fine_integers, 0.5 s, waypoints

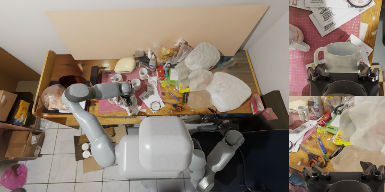R 300 -448 176, 74 32 -59, 41 -91 2, 89. L 421 150 95, 1 -9 -100, -99 -15 0, 83. Camera 14 16 1320, 35 1 -94, -2 -100 -2
30040,-44812,17558,-25874,-5668,-13286,8940,42149,14965,9537,23302,-20064,1047,8260

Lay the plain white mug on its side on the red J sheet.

30040,-44812,17558,-25874,-5668,-13286,8940,42372,17473,7436,23356,-21187,-1088,4176
